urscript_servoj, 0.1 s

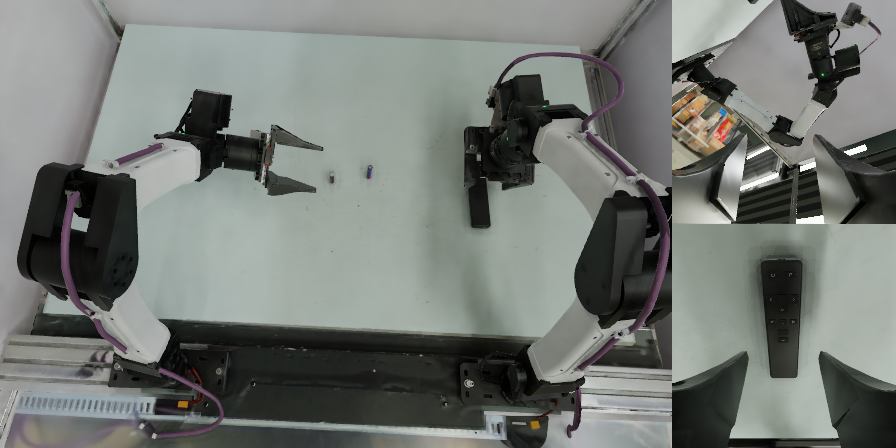R joints 7 108 78 -44 2 6, 374 -263 60, 29 0 -96, 1 -100 1, 69. L joints -10 106 60 -7 71 -91, 329 75 167, 3 -97 -26, 79 -14 59, 63. Camera -27 21 821, 36 1 -93, 5 -100 1
servoj([0.1139, 1.8859, 1.3552, -0.7608, 0.0309, 0.1084]) # right
rq_move(64) # right
servoj([-0.1764, 1.8581, 1.0511, -0.1179, 1.2427, -1.5889]) # left
rq_move(81) # left

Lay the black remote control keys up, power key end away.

servoj([0.1145, 1.7985, 1.4813, -0.9334, 0.0280, 0.1099]) # right
rq_move(62) # right
rq_move(79) # left
